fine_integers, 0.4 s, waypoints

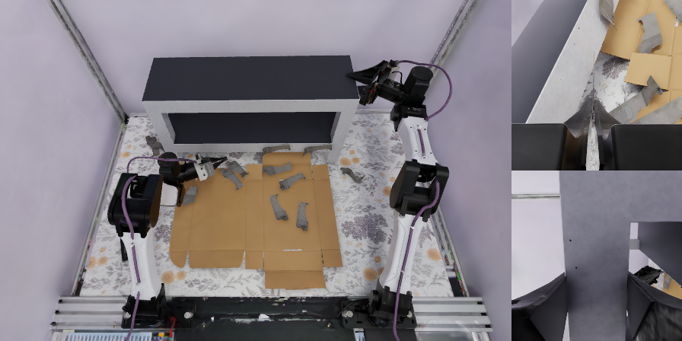R 614 -262 305, 59 81 1, 0 1 -100, 50. L 472 137 102, 39 -92 -3, -76 -30 -57, 2. Camera -113 9 977, 52 2 -85, 0 -100 -2
61400,-26160,30497,-15062,4886,-4922,4999,47214,13745,10165,12658,-15701,18736,183

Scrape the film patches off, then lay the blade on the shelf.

61315,-26092,30106,-15143,4823,-4780,828,47037,13537,11216,12663,-15548,18844,0
